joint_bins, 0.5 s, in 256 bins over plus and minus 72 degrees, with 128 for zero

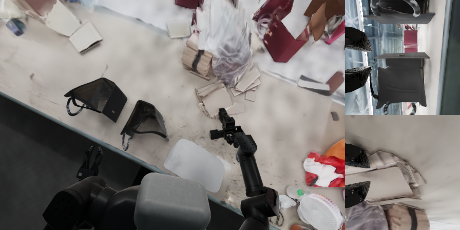R joints -43 -25 58 -55 45 -11 12, 641 -88 24, 67 49 -56, 46 33 83, 26. L joints -115 169 -170 -90 -145 67 10, 119 439 152, 97 25 0, -25 97 0, 27. Camera 159 17 1117, 29 13 -95, 43 -91 0

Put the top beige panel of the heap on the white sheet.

128 128 128 128 128 129 129 17 128 128 128 128 128 128 128 77
